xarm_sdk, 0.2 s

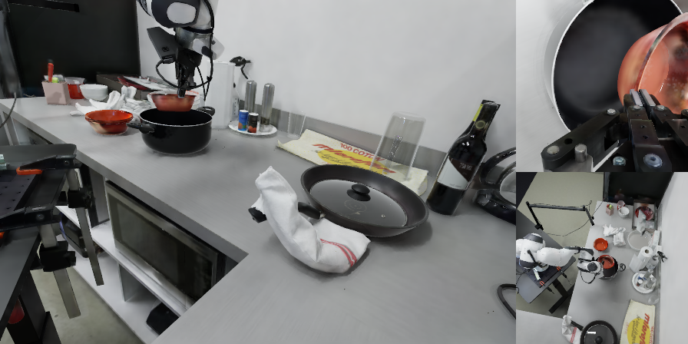R 477 338 199, -10 44 -89, -17 88 45, 4. Camera 332 -534 360, 42 80 -43, 90 -41 12
arm.set_servo_cartesian([477.0, 337.9, 198.8, 153.1, -0.9, -168.9])
arm.set_gripper_position(43)

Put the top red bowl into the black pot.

arm.set_servo_cartesian([484.4, 343.0, 153.9, 151.9, 0.0, -167.3])
arm.set_gripper_position(2)
